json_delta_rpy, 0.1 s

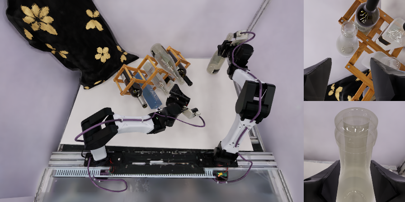R 613 -388 247, 100 10 0, 10 -100 -1, 49. L 310 -84 222, 89 -44 -14, -10 11 -99, 60. Camera -111 13 854, 49 3 -87, 1 -100 -3

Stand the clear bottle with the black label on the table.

{"right": {"position": {"x": 0.9, "y": 0.0, "z": -7.1}, "rotation": {"roll": 0.3, "pitch": 0.3, "yaw": 0.1}, "grip": 0.08}, "left": {"position": {"x": 3.8, "y": 0.4, "z": -4.7}, "rotation": {"roll": 0.7, "pitch": 0.3, "yaw": 0.3}}}
